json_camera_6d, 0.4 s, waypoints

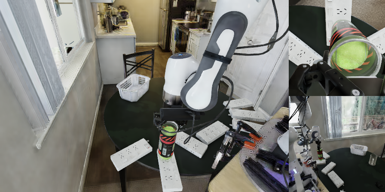R 108 153 693, -2 83 55, -100 1 -5, 75. Camera 738, 1 -83 -55
{"arm": {"position": [0.108, 0.153, 0.693], "rotation": [0.047, 0.551, -0.833, -0.999, 0.006, -0.052], "gripper": 0.075}}

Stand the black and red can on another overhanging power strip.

{"arm": {"position": [0.101, 0.166, 0.704], "rotation": [0.047, 0.547, -0.836, -0.999, 0.016, -0.046], "gripper": 0.036}}
